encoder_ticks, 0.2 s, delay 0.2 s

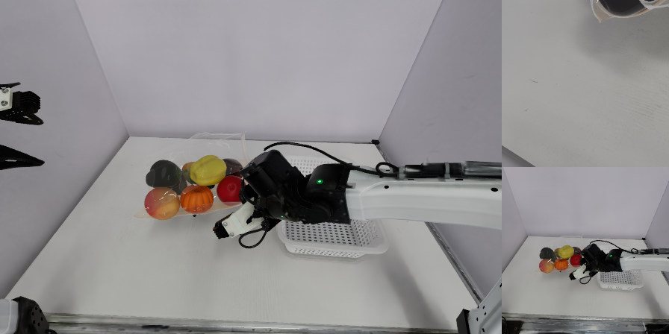R joints 64 103 80 -24 22 -80, 271 11 172, 61 41 -68, -44 -53 -72, 17. L joints 29 79 98 -87 39 96, 278 430 329, 55 -40 -73, -83 -36 -43, 94. Camera -89 6 591, 76 0 -66, 2 -100 1
2774,3218,2959,1780,2303,1139,17,2376,2948,3164,1055,2489,3140,94

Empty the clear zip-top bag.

2771,3053,2848,1774,2337,1235,0,2376,2948,3164,1055,2489,3140,95
